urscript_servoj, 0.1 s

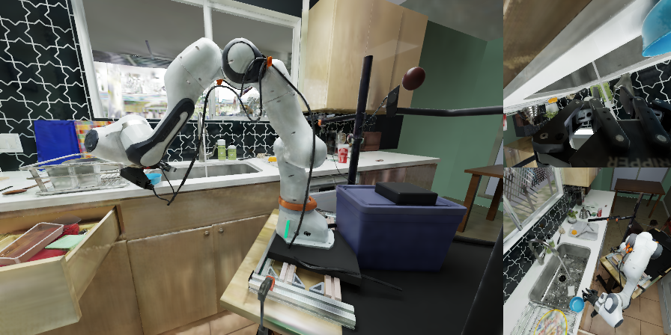R joints 39 23 -12 -108 -54 97 150, 575 59 80, 14 -88 -45, 96 2 28, 36. Camera -93 631 266, 39 -90 -22, -92 -40 0
servoj([0.6881, 0.3969, -0.2111, -1.8873, -0.9488, 1.6851, 2.6225])
rq_move(152)

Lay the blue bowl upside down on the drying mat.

servoj([0.7197, 0.4550, -0.1993, -1.7979, -0.9633, 1.6308, 2.6150])
rq_move(150)
